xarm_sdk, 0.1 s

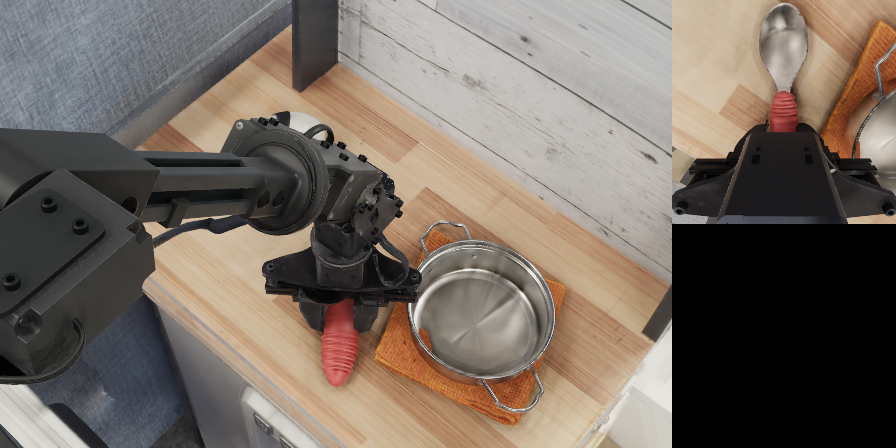R 257 22 21, 2 0 -100, 60 -80 1, 24. Camera 35 -168 595, 40 35 -84, 66 -75 0
arm.set_servo_cartesian([257.3, 22.3, 20.9, 179.2, -1.1, 37.0])
arm.set_gripper_position(359)

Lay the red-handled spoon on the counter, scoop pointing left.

arm.set_servo_cartesian([257.8, 22.8, 28.9, 179.1, -1.3, 37.8])
arm.set_gripper_position(0)
